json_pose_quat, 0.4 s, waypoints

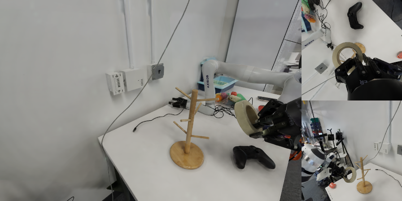R 473 49 267, 55 -18 -81, -49 72 -49, 22. Camera 442 469 525, 70 -55 -44, -63 -78 -3
{"arm": {"position": [0.473, 0.049, 0.267], "rotation": [0.241, -0.326, 0.895, -0.187], "gripper": 0.022}}

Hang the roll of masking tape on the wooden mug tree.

{"arm": {"position": [0.506, 0.076, 0.306], "rotation": [0.316, -0.328, 0.863, -0.219], "gripper": 0.000}}
